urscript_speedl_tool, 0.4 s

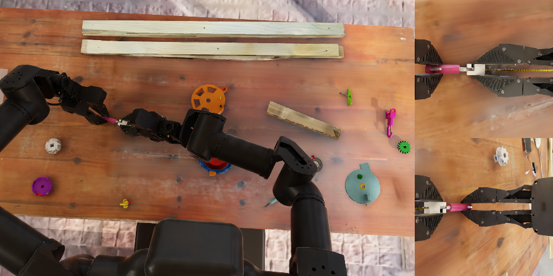R -271 1098 303, -76 60 23, 29 0 96, 17. L -351 1102 326, 25 97 -7, -27 0 -96, 13. Camera 1122, 0 97 23, 100 0 0

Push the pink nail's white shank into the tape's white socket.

speedl(in_tool([0.000, 0.000, 0.000, 0.00, 0.00, 0.00]), a=5) # right
rq_move(255) # right
speedl(in_tool([0.011, 0.001, 0.002, 0.00, 0.00, 0.00]), a=5) # left
rq_move(255) # left
